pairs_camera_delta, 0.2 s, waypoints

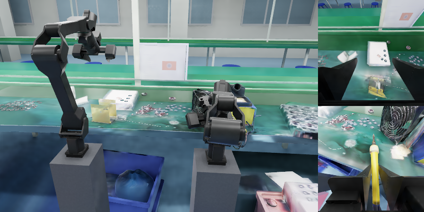R 189 76 937, -17 37 91, 97 -11 22, 14. L -282 -215 1028, 3 34 94, 100 3 -5, 86. Camera 462, 0 -93 -38

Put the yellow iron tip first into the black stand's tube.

R: position x=+2 y=+0 z=-5 rotation rx=-0.1 ry=+0.0 rz=+0.0 grip=-14 | L: position x=+0 y=+0 z=+0 rotation rx=+0.1 ry=+0.0 rz=-0.1
